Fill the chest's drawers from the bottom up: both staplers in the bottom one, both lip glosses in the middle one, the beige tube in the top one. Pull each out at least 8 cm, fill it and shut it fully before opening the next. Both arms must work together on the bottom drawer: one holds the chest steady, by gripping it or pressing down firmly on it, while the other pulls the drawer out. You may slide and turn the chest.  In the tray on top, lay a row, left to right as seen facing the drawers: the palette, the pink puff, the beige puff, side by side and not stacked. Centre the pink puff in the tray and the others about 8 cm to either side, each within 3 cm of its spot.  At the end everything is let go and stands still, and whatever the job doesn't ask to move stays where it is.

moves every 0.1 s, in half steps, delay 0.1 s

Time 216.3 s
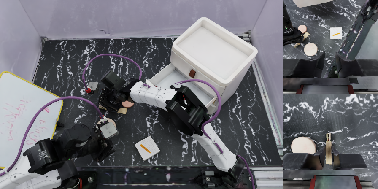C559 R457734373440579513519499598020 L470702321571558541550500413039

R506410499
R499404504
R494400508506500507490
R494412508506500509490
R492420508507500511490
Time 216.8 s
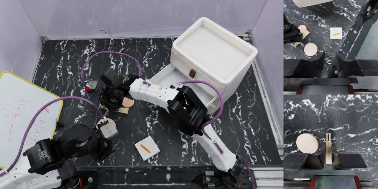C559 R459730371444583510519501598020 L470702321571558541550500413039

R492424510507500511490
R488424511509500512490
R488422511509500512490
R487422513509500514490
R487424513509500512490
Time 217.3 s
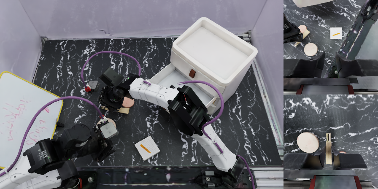C559 R460730371445583509519502598020 L470702321571558541550500413039

R488434511509500512490
R492454508506500509490
R499486504
R502512502
R502524500
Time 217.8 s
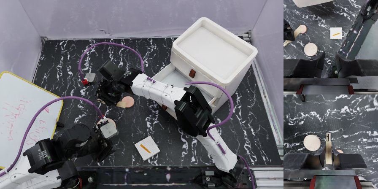C559 R458718373440579513519498598020 L470702321571558541550500413039

R502524498
R502522498
R502522500
R502522500
R502522498
R502522498
R502520498
R502516500
R502510500
R500504500
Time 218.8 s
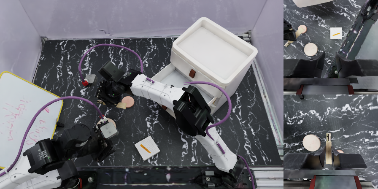C559 R458720372440579512519499598020 L470702321571558540550500413039

hold
hold
R511496493
R522490487
R540476477
R553446470502502502490
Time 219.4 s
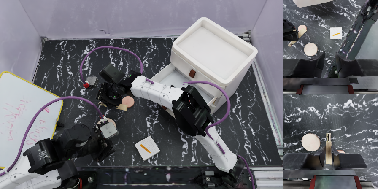C559 R460725371443581510519501598020 L470702321571558540550500413039

R558406468506502509490
R557378471512502516490
R550384478512502516490
R556400477509504512490
R562420474506504509490
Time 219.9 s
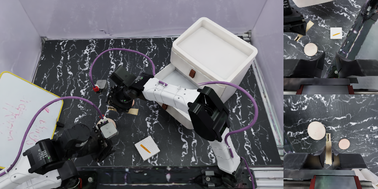C559 R471716363443582511519501598020 L470702321571558540550500413039

R573432467505504505490
R576428464505502505490
R576420464505502505490
R578420462505502505490
R583428457
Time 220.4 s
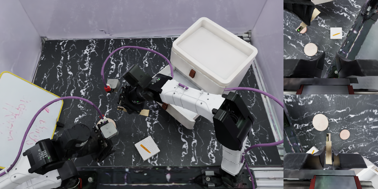C559 R482708358442580513520499598020 L470702321571558541550500413039

R586436454
R588442454500502498490
R588444452 L508500506502498498505
R589446451 L515500513503498495505
R591448449497502497490 L522500518503496495500
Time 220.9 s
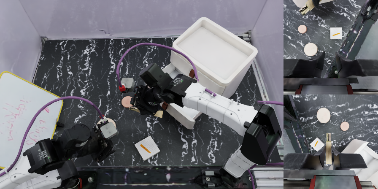C559 R496696351440578515522498598020 L470702321571557541550500413042

R593450446 L535502529505496493500
R594452446497504497490 L543506537505492493500
R592454444497502495490 L551504544506492490500
R592456444497502495490 L562498556509488486500
R592458443495502495490 L572492564512486481500
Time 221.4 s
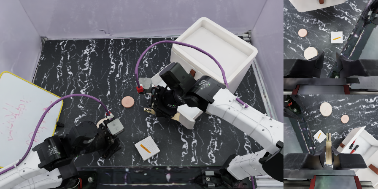C559 R511685343439577517524497597020 L476703325571556542551500414044

R592460443495502495490 L577490571514484478500
R588462443495502495490 L580486574515484476500
R582462445495500495490 L583480576517484474500
R578462448495500495490 L583476578518482471500
R560466458 L563474564515484474500
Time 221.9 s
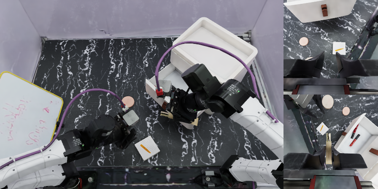C559 R525679335440578518526497597020 L490706336571551549556502417044

R551462464 L563468564517484474500
R545460465 L568462565516486472500
R547458465 L578466573516484472500
R540462468 L565462561515486474500
R536464469 L568448567518486471500
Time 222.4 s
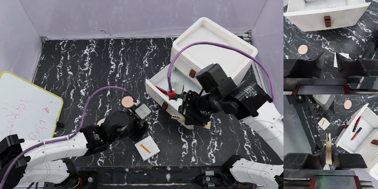C559 R533675331442580517526499596020 L501710346570545555561502421044

R532468470 L573442570520486469500
R531470473 L573448568516486472500
R524472478 L568456567513488477500
R516476480 L562454566512490479500
R511480483 L565454569510492481500
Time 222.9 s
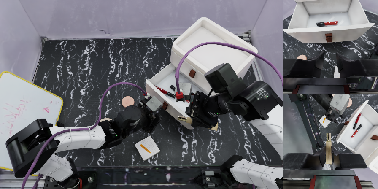C559 R537672329442580517526499597020 L512708355571535561564502424044

R509482486 L567460569507494484500
R508480488 L564468576506494488500
R508480488 L567472577504494491500
R506482490 L550474560504496491500
R505488493 L550474560504498491500
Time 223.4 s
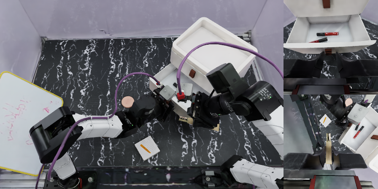C559 R538671328441579516525499597020 L526706367571531564566501425044

R503496495 L553478562503498493500
L547480555503498493500
L552482560
L547484555
L542486550
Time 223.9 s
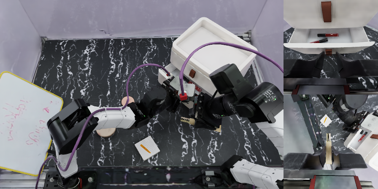C559 R538670326441579516525498597020 L535705376571529565567501426044

L539488547
L532490540
L524490536
L522492532
L517492529
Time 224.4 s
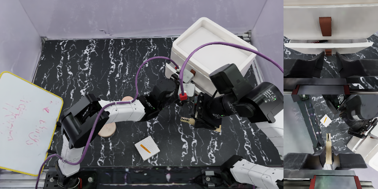C559 R538670327441579516525499597020 L543704382571528565568500426044

L512492524
L512492524
L509494523
L512494524
L512494526
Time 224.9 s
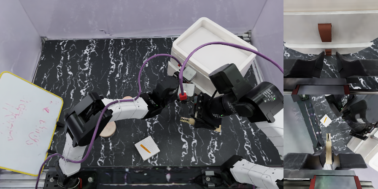C559 R538670327441579516525499597020 L545704385571528565568500426044

L512494524
L512494524
L507494521
L504494518
L499494515
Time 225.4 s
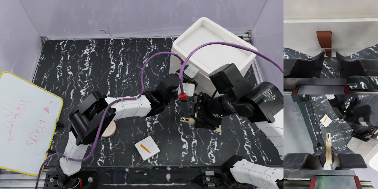C559 R538670327441579516525499597020 L548704387571528565568500426044

L499494513
L499494513
L499494513
L499494513
L499494513
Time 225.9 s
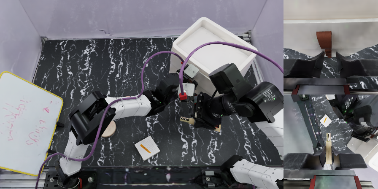C559 R538670327441579516525498597020 L548704387571529564567500426044

L499494513
L500492510
L500492510
L500492508
L501492506
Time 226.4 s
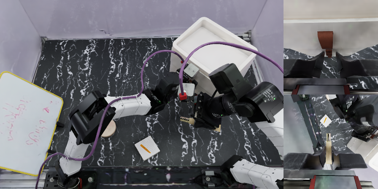C559 R538670327441579517525498597020 L548705388571530564567499426044

L501492506
L501492506
L501492506
L501492506
L501492504
L503490503
L503490503
L492490494
L482490486
L472482476
L462470466
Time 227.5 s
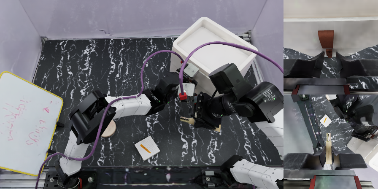C559 R538670327441579517525498597021 L548705388571528564567500426044

L463446465
L473418469
L483404477
L485410481495502505500
L493428487494502508500
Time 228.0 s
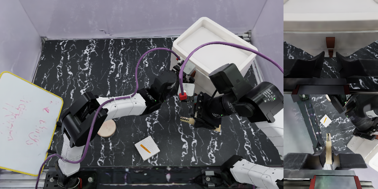C559 R538670327441579517525498597021 L545695387572523565567499426044

L496444491492502510500
L497470488492502512500
L499488488490502512500
L502496489492502508500
L504498491493502506500
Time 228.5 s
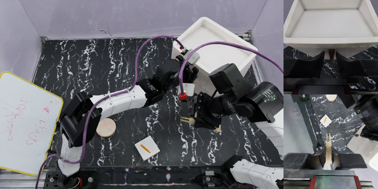C559 R538670327441579517525498597021 L546685390571525566568500426044

L504502491495502503500
L504502491
L504502491
L504502491
L504502491
L504502491
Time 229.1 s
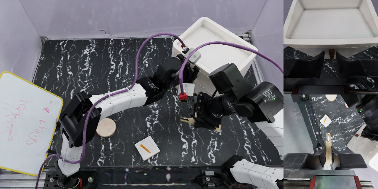C559 R538670327441579517525498597021 L546685390571527565567500426044

L505502493
L503502493
L503502493
L503502493
L503502493
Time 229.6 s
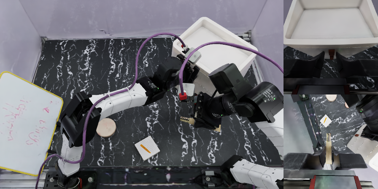C559 R538670327441579517525498597021 L546685390571527565567501426044

L501502496
hold
L500502498498500500460
L500502498498500500460
L498502498498500502468
L496502501501498504482
L497502503501498504481
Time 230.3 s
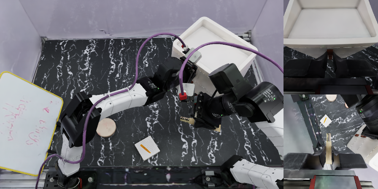C559 R538670327441579517525498597021 L547685389572527564566499425020

L497502503501498504481
L485502495
L476502485
L458502466
L438502450
L420502436
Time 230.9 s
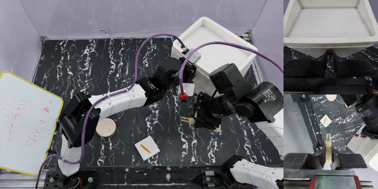C559 R538670327441579517525498597021 L545685387572527564566498425020

L417502431
L435500447
L435500447
L435500449
L438500452
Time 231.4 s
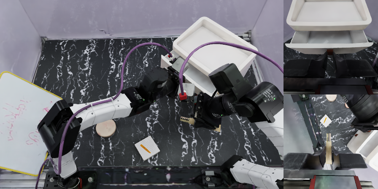C559 R538670327441579517525498597021 L534685377572528563566498425020

L440500454
L450498460
L451498464
L456498467
L461498472
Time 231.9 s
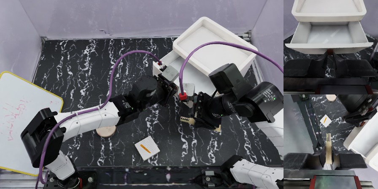C559 R538670327441579517525498597021 L527685370572529563566498425020

L464498475
L468498478
L471498480
L471496480
L468498478
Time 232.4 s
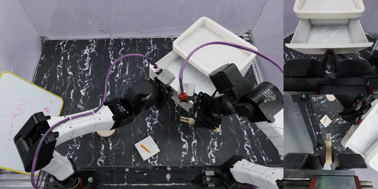C559 R538670327441579517525498597021 L523685367572529563566498425020

L468498478
L474496483
L479496488
L482496492
L484496491
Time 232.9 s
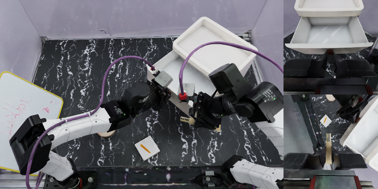C559 R538670327441579517525498597021 L521685365572529563566498425020

L484496491
L484496493
L489496498
L494496501
L497496503
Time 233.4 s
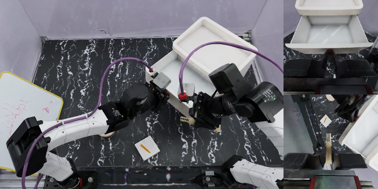C559 R538670327441579517525498597021 L520685363572529563566498425020

L497496505
L495496505
L495496505
L497496505
L497496505
L497496505
L497496505
L497496505
L497496505504498499521
L497496505504498499521
L497498503502498500520
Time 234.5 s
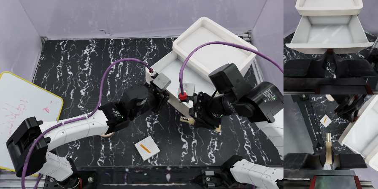C559 R538670327441579517525498597021 L519684364570528565568501426029

L510508492493506497500
L516520490489508498500
L516520490489508498500
L514520491489508498500
R499496513500502500490 L504520483491508498500
R496492526 L493520477492506500500
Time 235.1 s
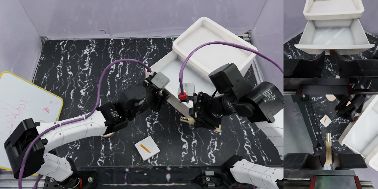C559 R538670327441579517525498597021 L518682364570525567569503428040

R491484549500504500490 L466518477494504499500
R484470567502504502490 L444510480494502499500
R479462581 L429494493
R477460581503500505490 L423490511
R479462572502498508490 L428502516
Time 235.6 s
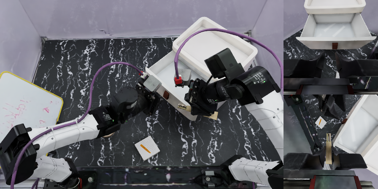C559 R537668339444581520531498595021 L510683363570525567569501427040

R478462568502496508490 L428518516495506505500
R477466569502496508490 L425522515495510507500
R475472573499496506490 L420520516495510507500
R482482547497496505490 L444514504497512507500
R481494545497494505490 L447514502497512507500
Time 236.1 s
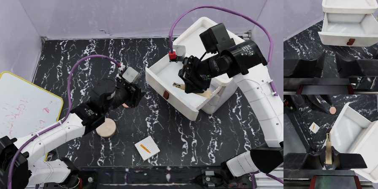C559 R533663356444579523534497594021 L494683371568524569572499430040

R482504547497492505490 L445518502495514507500
R477508563497492505490 L428522510495514507500
R476516567497492505490 L414520519495510507500
R475522561499492504490 L421518514495514505500
R475522553501490506490 L428518508495516505500
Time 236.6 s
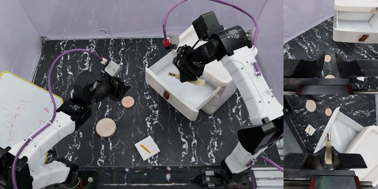C559 R531667369445581520534500594021 L479683377567524570572499431040

R478520540504490507490 L428518508495516505500
R481522533506492509490 L430516508495516503500
R483528524506492509490 L431516511495518503500
R487542513502494508490 L434514515495518503500
R489546505502494508490 L435508519497518503500
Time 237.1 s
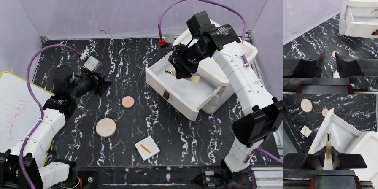C559 R529675376445581519532500595021 L461685383567526570573499431040

R492542500504494507490 L435500519498518500500
R491536498506494509490 L435496519500516500500
R491524498508496510490 L436498518498516500500
R491516498510496510490 L446500514498516500500
R491504498508496510490 L470500505498516498500
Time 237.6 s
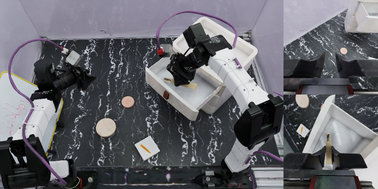C559 R529687376446582516531502595021 L445685390567526570573499431040

R491500498508496510490 L479500499498516498500
R491498496506496509490 L483500498495516497500
R492500492504496509490 L478498501495512497500
R494498491504496507490 L478500503495510497500
R493496489504496507490 L487502497495510497500
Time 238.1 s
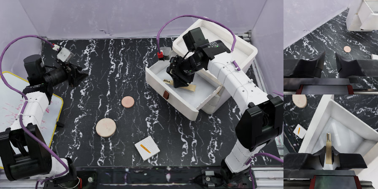C559 R528691377445581518531500595021 L437685394568526568571500429040

R493490489504496507490 L496502493495510497500
R495492489504496507490 L497500495495510497500
R495494489502496508490 L495498495495510497500
R495500487502496508490 L491498498495510497500
R495500487502496508490 L489500496495508495500
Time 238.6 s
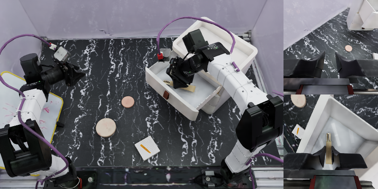C559 R528693378445581519531499595021 L434685395569526568570501429040

R495498487502496508490 L494502493495508495500
R495492489502496508490 L502502491495508495500
R495492489501496506490 L506500490495508495500
R495492487499496506490 L508498490495508495500
R495492487499496506490 L508498490495508495500
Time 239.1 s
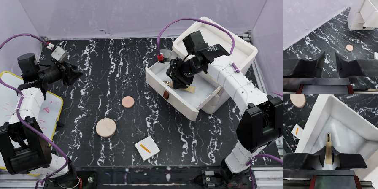C559 R528694378444581519531499595021 L432686395569526568570501429040

R495492487499496506514 L508498492495508495500
R497492486499496504512 L506498492495506497500
R498492490501496504511 L505502493495504497500
R499494494 L503502493
R501498496 L502502498
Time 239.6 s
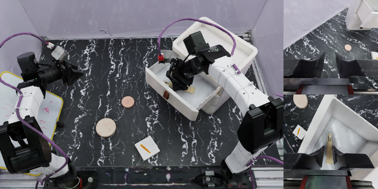C559 R527693376442579519530499595032 L433685394571526565568498426040

hold
R502504500
R502504500
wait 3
R500490500498508498500
R502478500498514498500
R502454502500528498500
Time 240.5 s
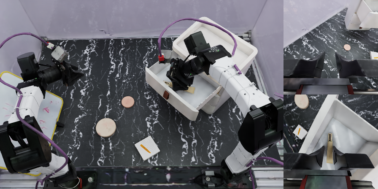C559 R527692376441579518529500596032 L433686394572527564567497426040

R501428504502540498500
R502400508506552499500
R500380510508558500500
R500384502508562500476
R501396496504564499476
